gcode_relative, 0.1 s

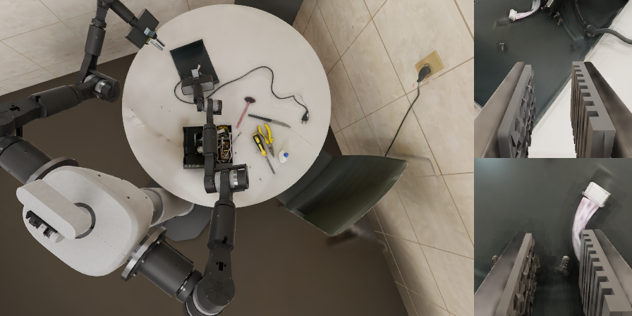R 645 200 25, 52 56 -64, 73 -68 0, 18. L 629 368 139, 5 -71 -71, -100 -7 -1, 15. Camera 298 -293 1338, 10 7 -99, 58 -81 0

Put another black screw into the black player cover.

T1 G91 G1 X0.0 Y0.0 Z0.0 A0.0 B0.0 C0.0 S17.6
T2 G91 G1 X0.0 Y0.0 Z0.0 A0.0 B0.0 C0.0 S14.8
